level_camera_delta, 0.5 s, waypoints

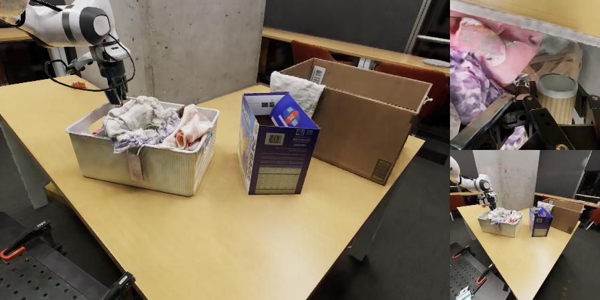R -318 384 869, 11 99 5, -5 -4 100, 41. Camera 543, 3 52 85, 100 -6 0

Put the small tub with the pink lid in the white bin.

R500549506501501499460
